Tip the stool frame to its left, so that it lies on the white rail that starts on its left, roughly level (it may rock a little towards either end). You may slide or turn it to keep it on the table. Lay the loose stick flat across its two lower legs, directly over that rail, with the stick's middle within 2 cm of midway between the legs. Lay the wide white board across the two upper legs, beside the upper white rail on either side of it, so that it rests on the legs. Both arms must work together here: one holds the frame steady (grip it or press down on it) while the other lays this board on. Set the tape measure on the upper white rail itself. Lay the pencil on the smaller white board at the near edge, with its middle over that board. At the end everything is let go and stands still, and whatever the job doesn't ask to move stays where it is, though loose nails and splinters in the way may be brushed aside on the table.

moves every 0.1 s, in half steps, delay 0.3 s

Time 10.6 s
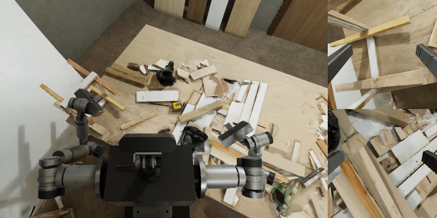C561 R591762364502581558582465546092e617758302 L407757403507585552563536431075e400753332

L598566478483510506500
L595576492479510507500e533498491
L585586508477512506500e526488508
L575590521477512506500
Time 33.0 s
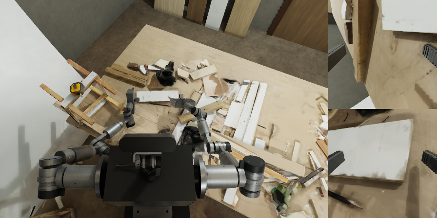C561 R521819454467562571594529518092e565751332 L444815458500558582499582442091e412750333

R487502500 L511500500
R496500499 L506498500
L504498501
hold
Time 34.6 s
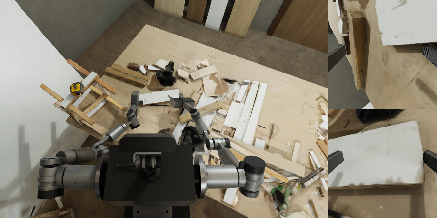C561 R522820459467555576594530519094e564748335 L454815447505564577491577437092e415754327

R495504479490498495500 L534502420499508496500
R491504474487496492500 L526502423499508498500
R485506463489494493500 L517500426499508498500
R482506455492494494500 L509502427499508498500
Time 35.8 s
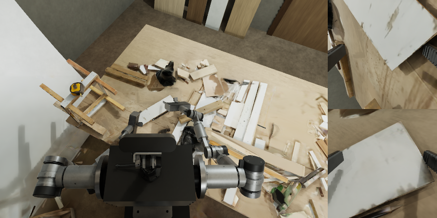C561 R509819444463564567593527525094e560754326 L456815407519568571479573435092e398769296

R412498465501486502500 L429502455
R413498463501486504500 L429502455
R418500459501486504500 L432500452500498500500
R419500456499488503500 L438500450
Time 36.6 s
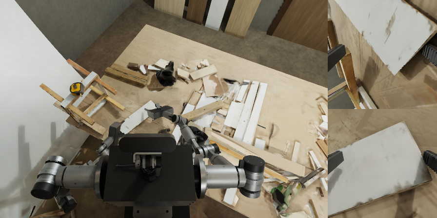C561 R473819429448561559584528545094e548751324 L426815386519568571479573435092e371765272

R440502438497488499500 L458500434502494499500
R444502437497488499500 L462500433500492500500
R450502441498488501500 L467502435499494498500e485464431
R455502444496490501500 L470502438499494498500e486460435
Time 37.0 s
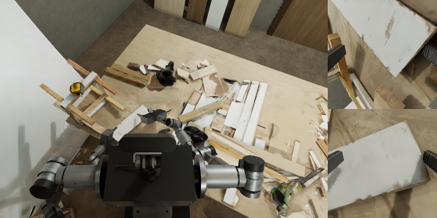C561 R461819419443561555581528552094e544751320 L417815374518568571481573435092e364760260

R464502451496492499500 L478502448
R472502461497492499500 L482502460499496498500
R481500475 L489502474
R488500483 L494500483
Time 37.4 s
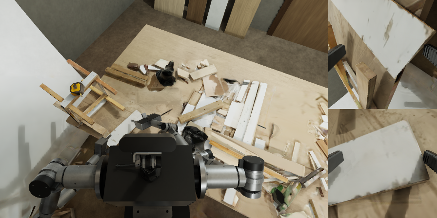C561 R452819408440562550577528558094e541751315 L410815361514568572484573434092e362753245

R492502490 L497500492
R496502495
R499500496
R498502494
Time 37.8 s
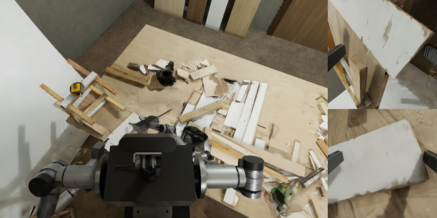C561 R449819404439563548575528560094e540752313 L408816356514568572485573434092e362749239

R496502495
R499502496
R499500496
R497500497
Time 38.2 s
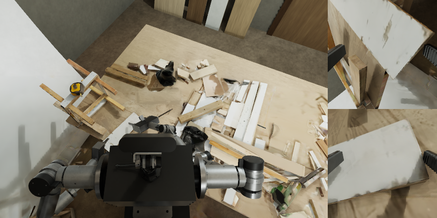C561 R449819404439563548575528560094e540752313 L408816356514568572485573434092e362749239

R511488509 L488498483
R528476520 L474500467504500499500
R540454505 L477504470511504496500
R547440484 L487512475517508494500
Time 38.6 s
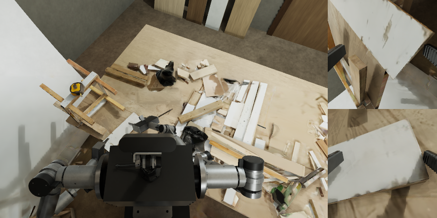C561 R449819404438563547575528560094e540752312 L407815356514567572485574434092e363748238

R550426468506496500500 L495516480526514491500
R549408460511494502500 L500518483533516486500
R541400458520492502500 L503518484536514483500
R532396459528488503500 L500516489536514483500
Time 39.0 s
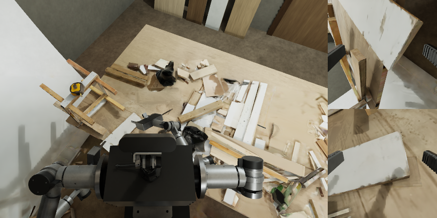C561 R456807402437562547574529561094e543756306 L404816352520558579485582444092e370743229

R527396457533486503500 L500512494536514483500
R528396459533486503500 L500512494537514485500
R524402466529488505500 L500512494535514486500
R520416467525490504500 L496512495533514486500
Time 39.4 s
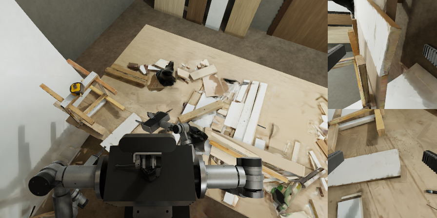C561 R465785394433552552569519570094e549762294 L404821347536533587489594468092e392749229

R515440476520492502500 L497506499526512489500
R511458482513494502500 L498502501520508491500
R505480490506498500500 L500502500511504496500
R501494497 L499500504
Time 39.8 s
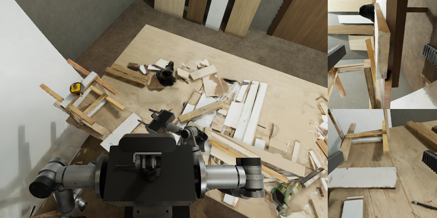C561 R470765388427539556562505578094e556766288 L405824345547508588497600493092e388759243

hold
hold
hold
L508498516498500501460
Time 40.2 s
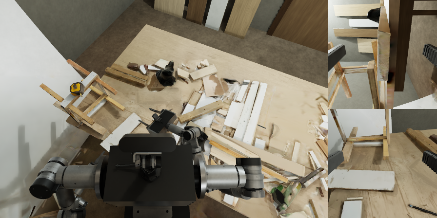C561 R471761386426537557561501579094e558766287 L405824345550500587500600500092e385762251

L516498535498502501460
L520500540500502500460
L520500540501502502471
L517500532500502500484
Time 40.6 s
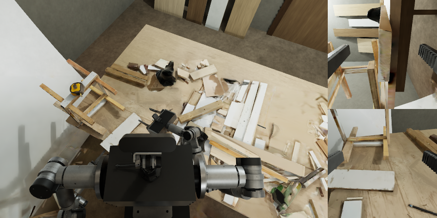C561 R471761386426537557561501579094e558766287 L406824348550501587499600499069e385762252

L516500526500500500494
L509500514
L503500503
hold
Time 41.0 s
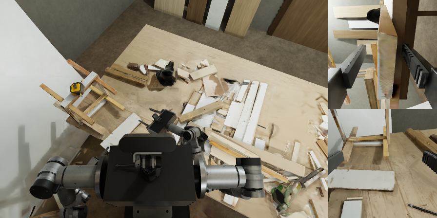C561 R471761386426537557561501579094e558766287 L409824355551501586499600500042e386764255

hold
R502500499500500500465 L500500500500500500460
R500500500500500500465 L500500500500500500460
R500500500500500500475 L500500500500500500470
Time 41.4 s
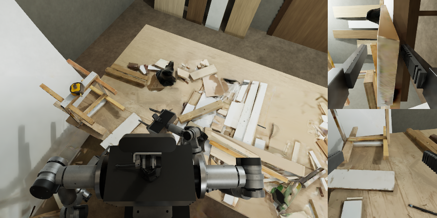C561 R471761386426537557561501579094e558766287 L410824356551501586499600500040e387764255

R500500500500500500488 L500500500500500500482
R500500500500500500495 L500500500500500500482
L500500500500500500482
hold
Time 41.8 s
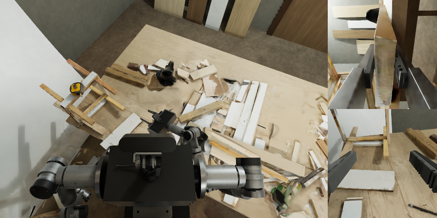C561 R471761386426537557561501579062e558766287 L410824356551501586499600499018e387764255

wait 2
L503472497
L507444495
L508420493501500497490
L506406494
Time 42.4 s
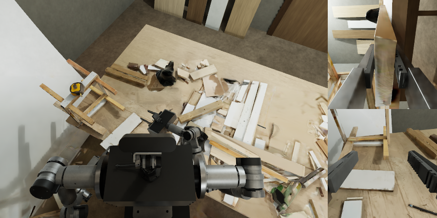C561 R471761386426537557561501579059e558766287 L411823357551501586499600499018e387763254

L506392494503498497490
L505384496503496497490
L505382496503496497490
L504382494503496497490
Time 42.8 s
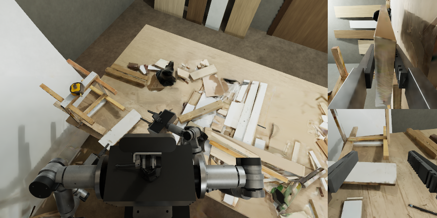C561 R471761386426537557561501579059e558766287 L412806355551501586500600499018e388757240

L506384494503498497490
L506384494503498497490
L503382497503498497490
L503382497502498495490
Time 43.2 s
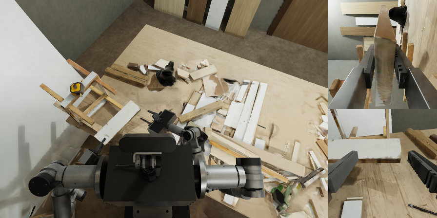C561 R471761386426537557561501579059e558766287 L413781355548497588502600502018e389747227

L492384503502496495490
L482386510503496497490
L460402526504498499490
L442420539504500499490
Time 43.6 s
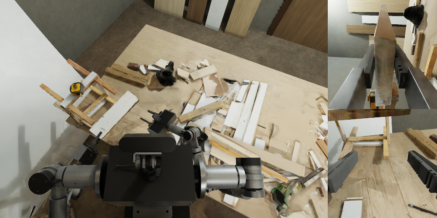C561 R471761386426537557561501579059e558766287 L413755355546494589506600504018e386739220

L425448553
L414466562502500499490
L407484566e426526566
L405494567e431524570
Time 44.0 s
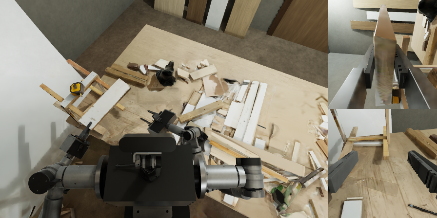C561 R471761386426537557561501579059e558766287 L403737362544491589508600506018e374737222

L403498568
L405498567
R475494519 L409498566
R452490538 L405498569
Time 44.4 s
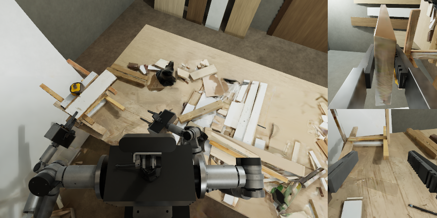C561 R471761386426537557561501579059e558766288 L382735376544491590508600506018e357741236

R428480555 L405498567
R413478566 L405496567
R409474568 L405498567
R408474570 L403496568
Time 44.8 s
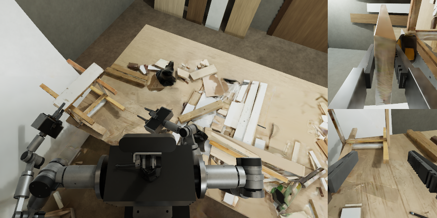C561 R464760391426537556561501579059e553764293 L362736390544491589508600506018e344742251

R408474570 L412494564
R407472568 L415496561
R416480563 L437510545
R424488556 L458520532
